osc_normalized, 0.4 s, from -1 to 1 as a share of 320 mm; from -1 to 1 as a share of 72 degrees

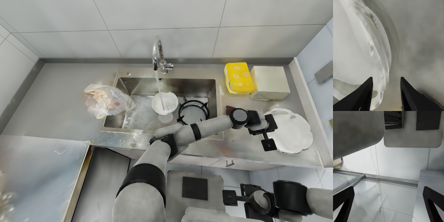R 47 -138 281, -36 6 -93, 93 -7 -37, 89. L 375 -252 255, 9 -45 -89, -16 87 -46, 35. Camera 120 101 933, 43 14 -89, 10 -99 -10

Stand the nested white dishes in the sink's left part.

[0.000, 0.000, 0.000, 0.000, 0.000, 0.000, -0.98, 0.006, -0.031, -0.064, 0.000, 0.000, 0.000, 1.00]
